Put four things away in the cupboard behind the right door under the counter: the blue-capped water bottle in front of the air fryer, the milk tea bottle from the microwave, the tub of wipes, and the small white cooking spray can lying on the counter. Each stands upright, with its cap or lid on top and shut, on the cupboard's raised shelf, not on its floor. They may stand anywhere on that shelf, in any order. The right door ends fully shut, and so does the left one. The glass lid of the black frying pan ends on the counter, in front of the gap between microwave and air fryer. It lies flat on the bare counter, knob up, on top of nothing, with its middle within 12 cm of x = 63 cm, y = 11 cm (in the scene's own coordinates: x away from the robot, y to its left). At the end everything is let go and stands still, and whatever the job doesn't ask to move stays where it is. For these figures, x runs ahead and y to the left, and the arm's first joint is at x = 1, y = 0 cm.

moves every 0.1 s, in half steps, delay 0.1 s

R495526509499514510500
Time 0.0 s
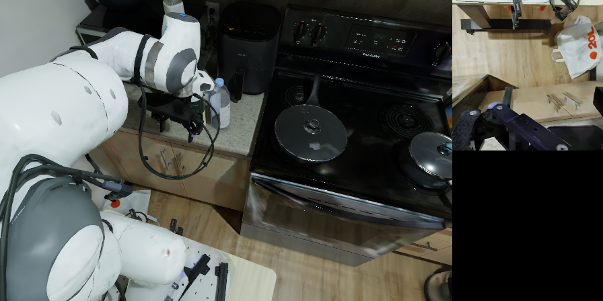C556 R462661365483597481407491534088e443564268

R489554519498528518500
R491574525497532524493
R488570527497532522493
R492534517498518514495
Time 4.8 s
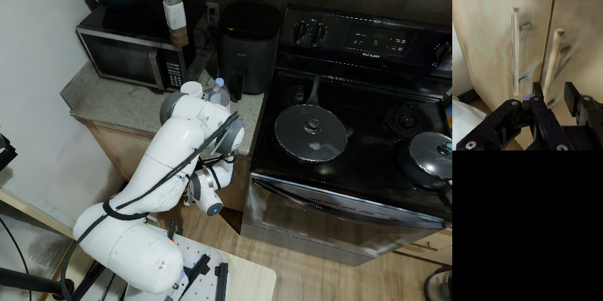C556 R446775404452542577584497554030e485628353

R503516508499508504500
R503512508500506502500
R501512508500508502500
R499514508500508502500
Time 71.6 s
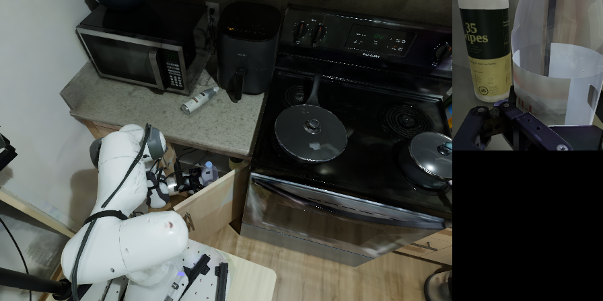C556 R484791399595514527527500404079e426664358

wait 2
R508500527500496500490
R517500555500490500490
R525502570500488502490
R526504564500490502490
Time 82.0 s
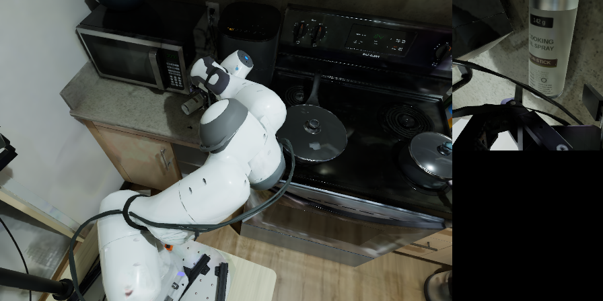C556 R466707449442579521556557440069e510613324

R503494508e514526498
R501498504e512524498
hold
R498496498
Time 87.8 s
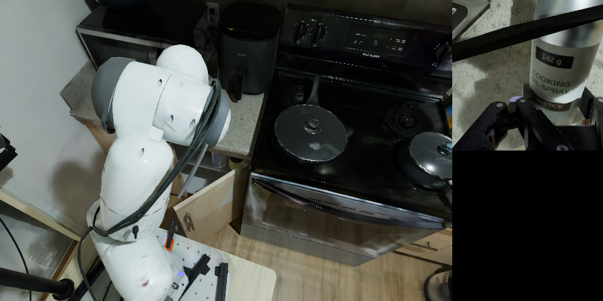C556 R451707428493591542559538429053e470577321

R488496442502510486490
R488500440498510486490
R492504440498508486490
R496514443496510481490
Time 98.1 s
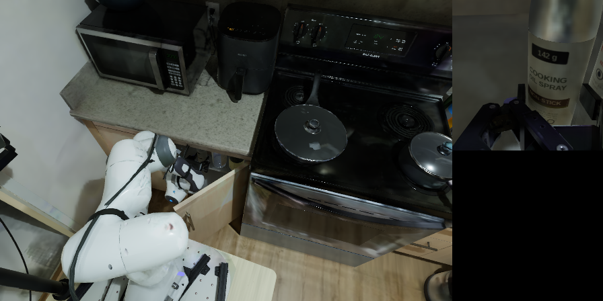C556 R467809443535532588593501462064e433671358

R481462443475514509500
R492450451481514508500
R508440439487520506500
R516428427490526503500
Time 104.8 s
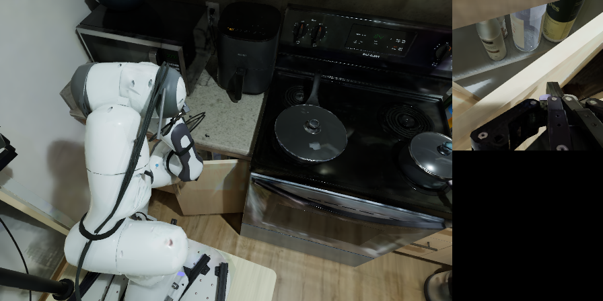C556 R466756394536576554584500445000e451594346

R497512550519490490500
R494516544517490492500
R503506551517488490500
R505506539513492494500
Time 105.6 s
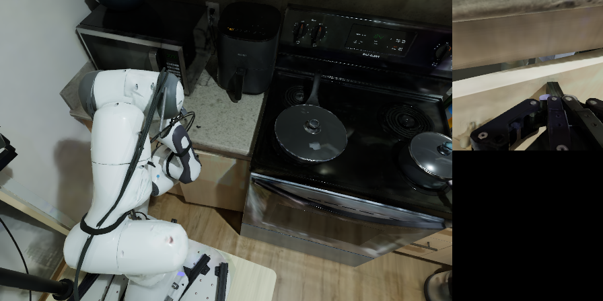C556 R466759410536556575590500457000e449603353

R503502521
R504502519502498500500
R504504517
R506506515e485510504
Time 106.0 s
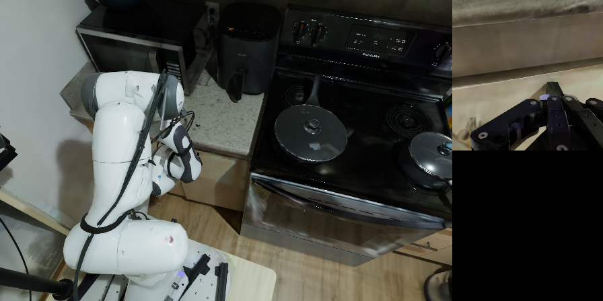C556 R466758414535555576591500458000e448605354

R506504517e483508504
R502504512
R501504506
R503502506
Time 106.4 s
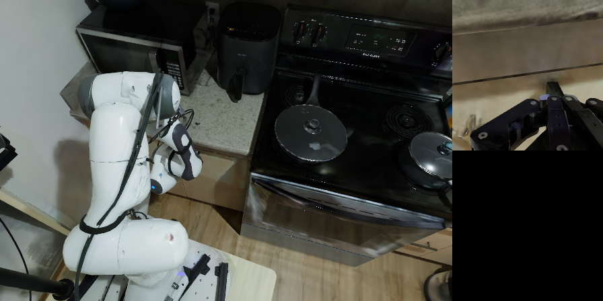C556 R467759415535555576591500458000e446606354

R503502506
R503502506
R503502506
R503502506
R503500506
R503500506
R503498506
R503498506
R503498506
R503498506
R503498506
R495478479500502500514
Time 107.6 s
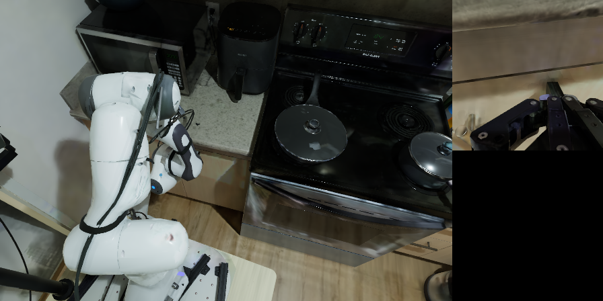C556 R467759415535555576591500458000e446604353

R484458451500504500505
R490440422500518502512
R501438415499528504500
R516444427497534504507
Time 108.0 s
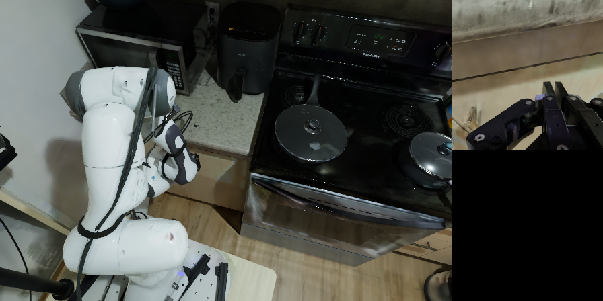C556 R466749404543556571585502447015e445596347

R523444432497536506500
R528444441497538506509
R529442447495538505509
R534442458495538505506
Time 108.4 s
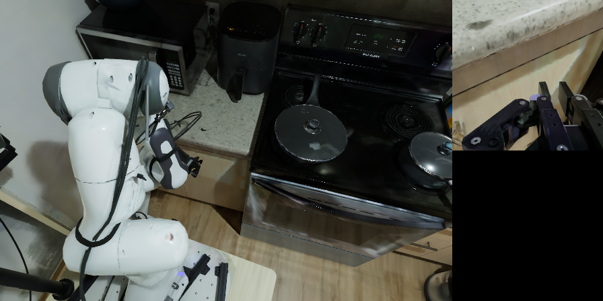C556 R474736392560559554564506423024e446583336

R535440464497536506500
R542440471497536508509
R546440476497536510509
R550438489499536510506
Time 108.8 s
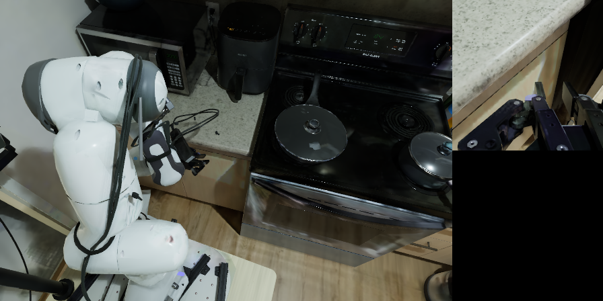C556 R482725388568562539543508410034e448575325

R551440493499536510500
R554444503498534512509
R559444512498534514509
R564446517498534514506
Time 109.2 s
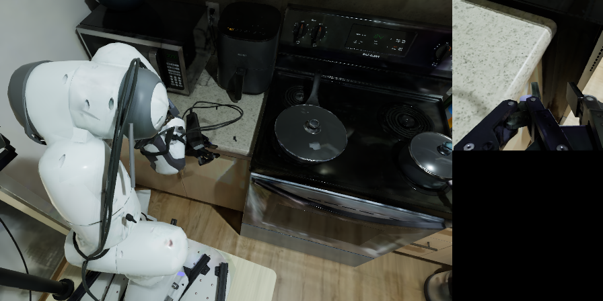C556 R497710391571568518514512402042e452570314

R564446519500534516500
R566446521502534518510
R570444521502532518510
R572444522501530520506
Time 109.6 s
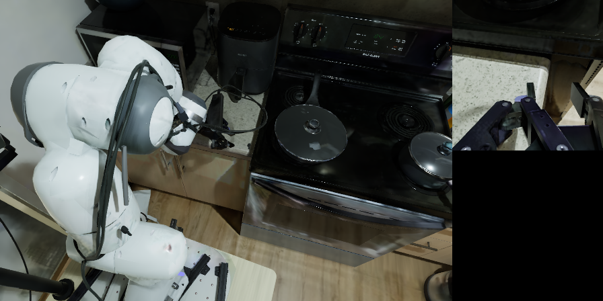C556 R511700395566575504490515402052e455568311

R570444521501530522500
R575444516503530523509
R575446516503530523510
R565462511503524523507
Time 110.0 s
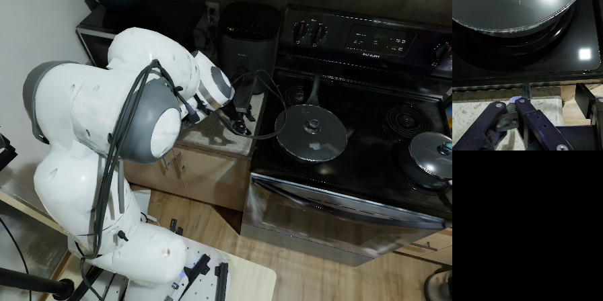C556 R528687399553585494465515408061e458568310

R556470507501518520500
R548476504502516518500
R552476501504518519507
R558478502506518519507
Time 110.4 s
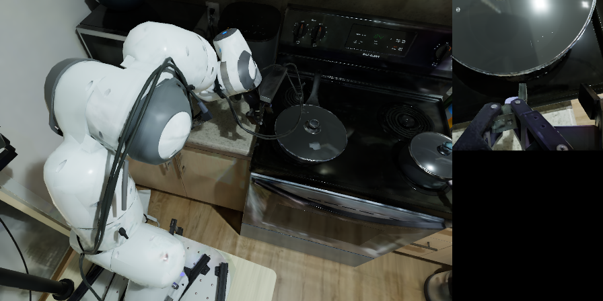C556 R540680401540591490450512414063e463570313

R559482498504516519505
R555484499504514519500
R555486497505514521500
R559486496507514521500
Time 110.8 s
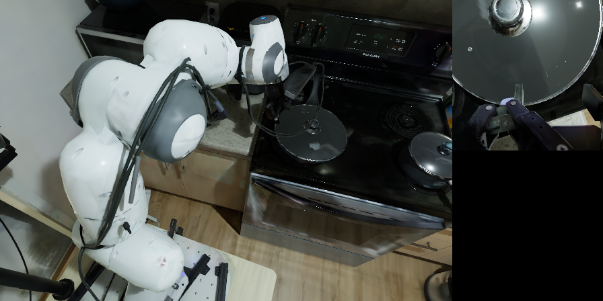C556 R554676400527596490439509421068e469573316

R559486494507514521500
R557488496508514519500
R551490495508512519500
R531496496504508513500
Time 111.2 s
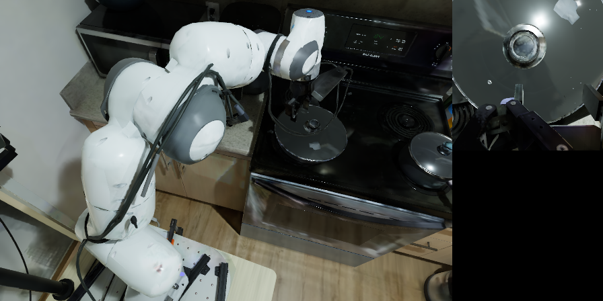C556 R568672398513599494430505429068e476578319

R520496499503506510500
R516498500505506511500
R525496495505506511500
R521498493503504508500
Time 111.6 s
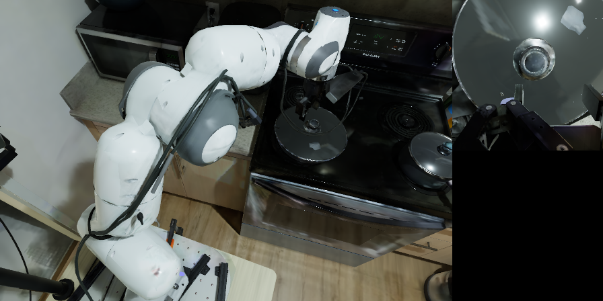C556 R574671397506600497426503433068e481581321

R508500501503504506500
R506500501503502506500
R510500497501502506500
R508500499501502506500
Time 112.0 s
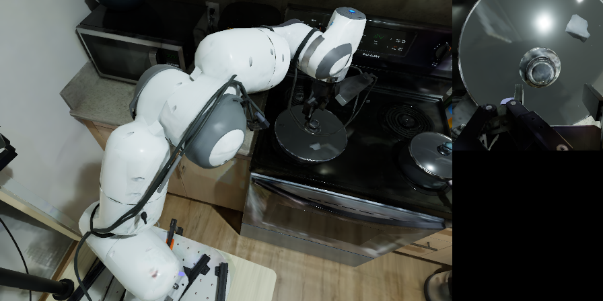C556 R577670397503600499424501435068e484583321

R508500501503502506500
R506500499
hold
R494504503
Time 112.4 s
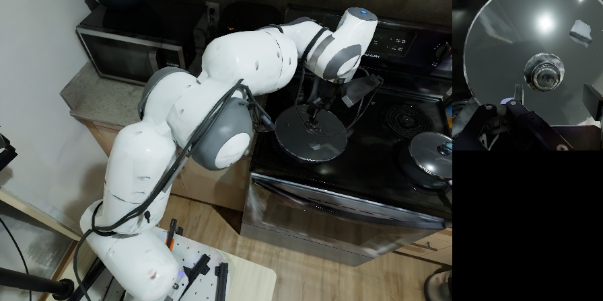C556 R579670396501600500423501436068e486584321

R492504503
R494504499
R494504499
R494504499
R496502499
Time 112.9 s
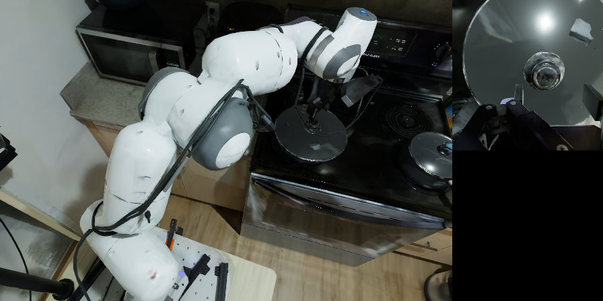C556 R579670397500600500424500435068e487584321

hold
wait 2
R500524500
R502542500
R504544503
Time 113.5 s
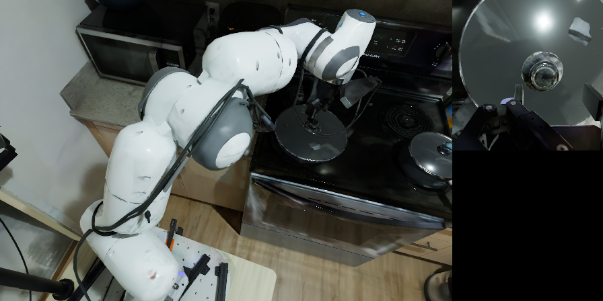C556 R578674396500600500424499436068e487585322

R504532503
R502522502
R504526501
R506524503
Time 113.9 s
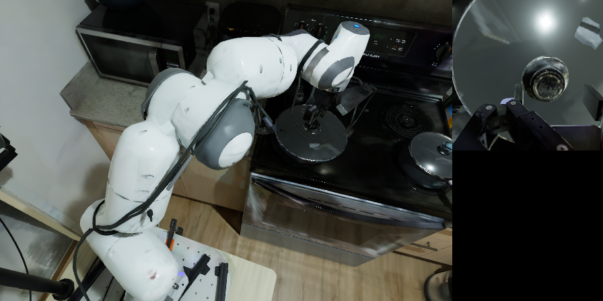C556 R578680397500600500424500436068e488586323

R504516503
R502512502
R502514500
R504518501
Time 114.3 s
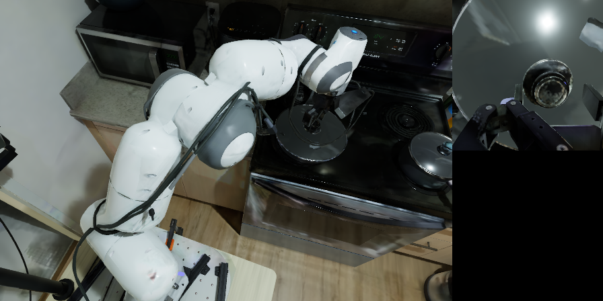C556 R578683397500600500423500436068e488587323

R504516503
R502510502
hold
hold
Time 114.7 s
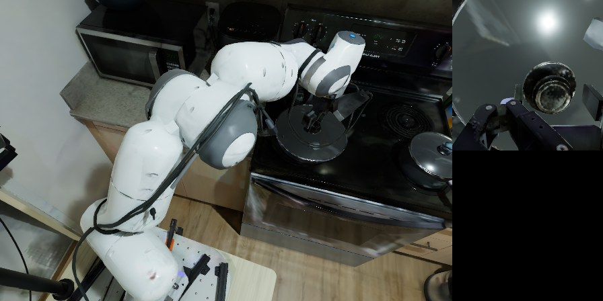C556 R578685397500600500424500436068e489587324

hold
R502500500500500500460
R502500500500500500460
R502500500500500500460
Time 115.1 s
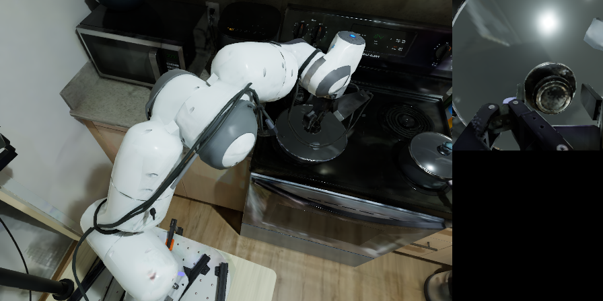C556 R579685397500600500423500436054e489587323

R502500500500500500460
R502500500500500500460
R500500500500500500460
R500500500500500500460
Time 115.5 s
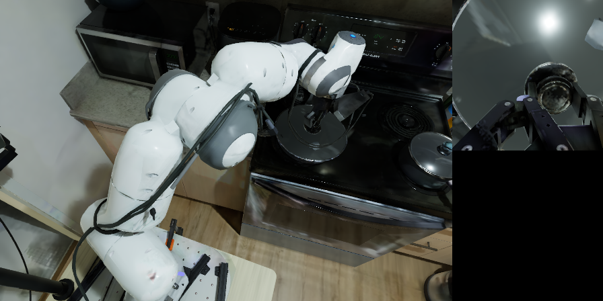C556 R579685397500600500423500436041e489587323

R500500500500500500460
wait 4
R498476502
R494452501
R483446506
